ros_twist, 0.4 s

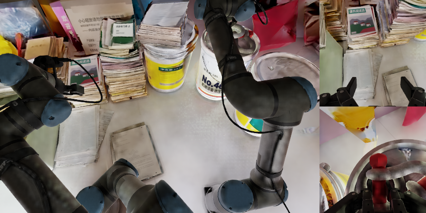R 793 -354 408, 33 -14 -93, -47 -88 -3, 28. L 372 352 421, 46 0 -89, 3 -100 2, 87. Camera -86 9 1005, 55 -2 -84, -4 -100 -1

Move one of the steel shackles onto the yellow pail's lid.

right_twist: {linear: {x: 0.000, y: 0.001, z: 0.049}, angular: {x: 0.27, y: -0.13, z: 0.00}}
right_gripper: {position: 0.000}
left_twist: {linear: {x: 0.000, y: 0.000, z: 0.000}, angular: {x: 0.00, y: 0.00, z: 0.00}}
left_gripper: {position: 0.087}
